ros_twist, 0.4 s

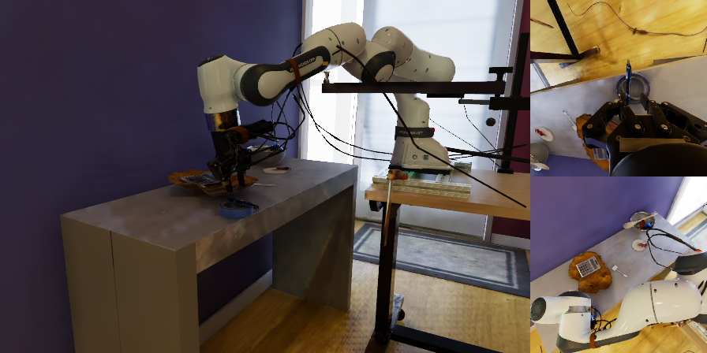R 369 638 81, -6 -20 -98, 32 93 -21, 40. Camera -186 1512 336, 46 -86 -22, -88 -47 1

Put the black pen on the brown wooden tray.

twist: {linear: {x: -0.005, y: -0.009, z: -0.052}, angular: {x: 0.00, y: 0.01, z: 0.06}}
gripper: {position: 0.041}
